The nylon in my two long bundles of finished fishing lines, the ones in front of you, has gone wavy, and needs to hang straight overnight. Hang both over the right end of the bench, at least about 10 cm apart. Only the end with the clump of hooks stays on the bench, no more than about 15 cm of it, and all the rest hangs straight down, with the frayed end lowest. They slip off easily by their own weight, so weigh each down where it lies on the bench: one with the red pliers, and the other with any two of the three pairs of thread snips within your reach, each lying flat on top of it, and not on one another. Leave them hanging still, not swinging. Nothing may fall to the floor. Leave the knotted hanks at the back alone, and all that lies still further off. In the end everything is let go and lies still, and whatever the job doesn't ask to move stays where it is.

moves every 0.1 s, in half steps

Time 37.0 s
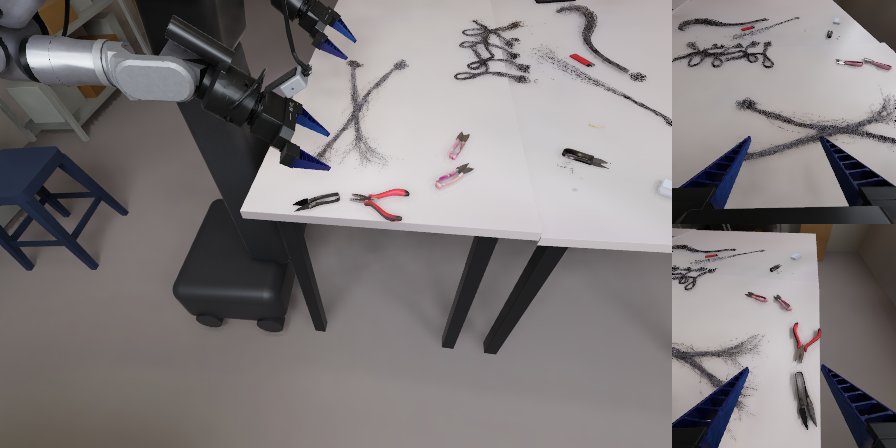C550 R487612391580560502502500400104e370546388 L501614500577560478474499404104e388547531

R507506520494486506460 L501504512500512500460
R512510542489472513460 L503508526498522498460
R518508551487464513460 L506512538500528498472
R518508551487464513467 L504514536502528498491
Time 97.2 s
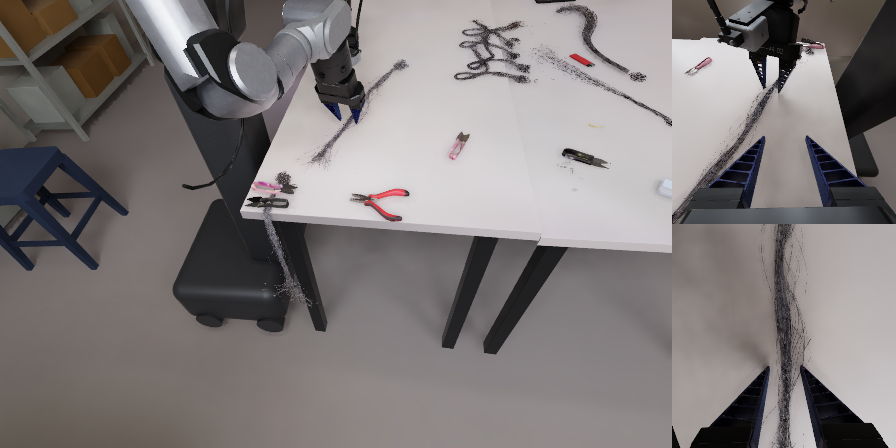C550 R496638453516594532590500456045e454567378 L489624490494554416400500506062e469525568

R498506496498502502460
R500500500500500500460
R500500500500500500468
R500500498500500500487
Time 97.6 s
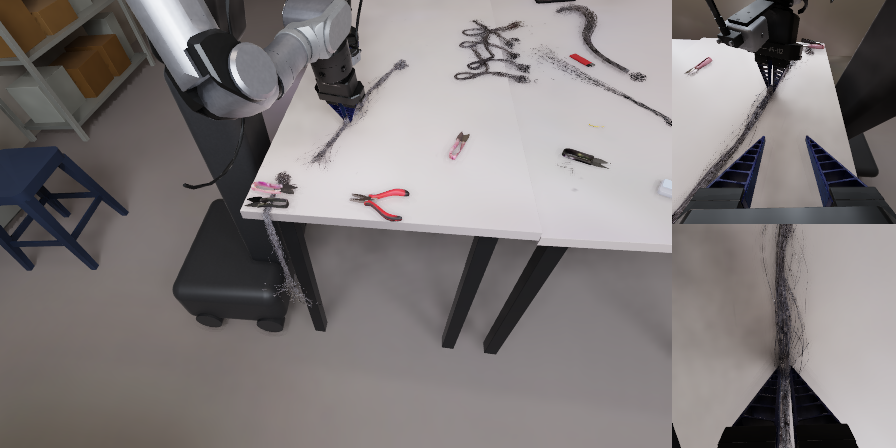C550 R495638454515593532590500456014e455567378 L489623490494554416400500506062e469525568

R500500498500500500487
R502472494500500500495
R504442490500498500495
R509438488500498498495
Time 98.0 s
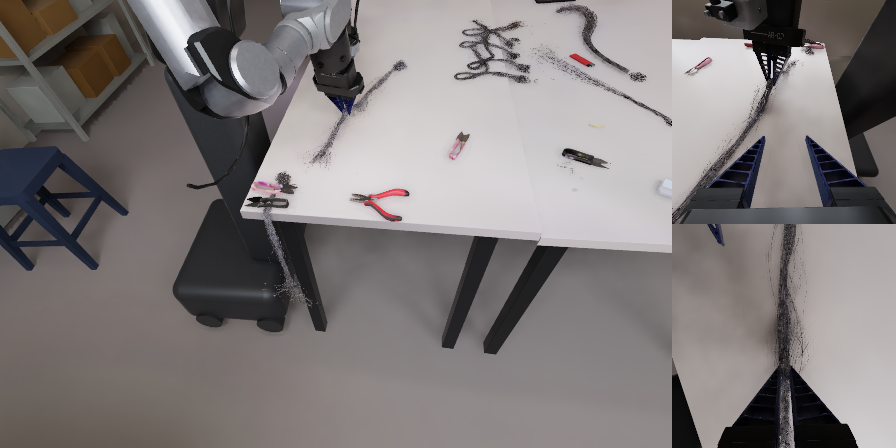C550 R495631453514593533590501457014e456566377 L489623490494554416400500506062e469525568

R509440480498498498504 L506500498
R507436472 L510500494
R511444473 L512500493
R509446468 L518502489
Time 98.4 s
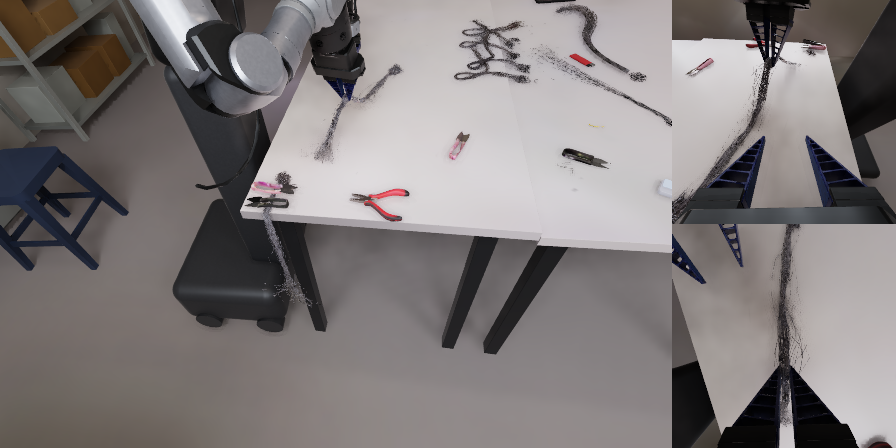C550 R496620450514594532591501458014e459563374 L491624489494553416400500506062e470525567

R506444458500498500500 L525502485
R508450460 L525502485
R508458454498498498500 L531504485
R503458442e509456442 L537504480
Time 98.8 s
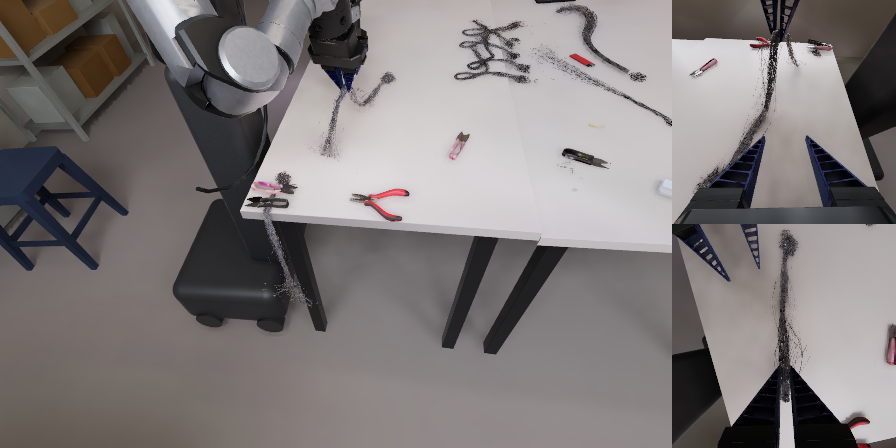C550 R495610442512594533592502460014e460558367 L496624486495553416400499506062e473527565

R506464446e511452441 L533502481
R504474444498498496500 L531504481
R495478434 L535508476500502500500
R495484442 L531506479
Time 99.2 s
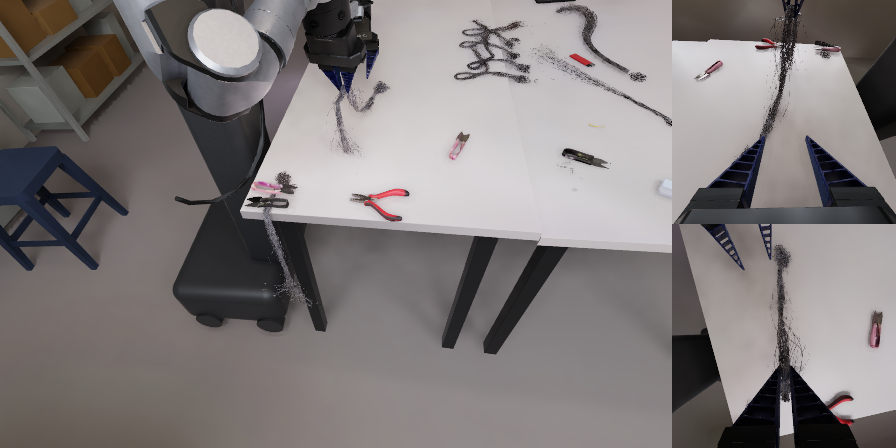C550 R495605430513594532592500461014e459551356 L503625481494553415400500507062e478530561

R493492440500500500500e472462445 L529508481
R489498436e463458440 L527512479
R491502432498500498500 L527512477
R492500462 L516508489
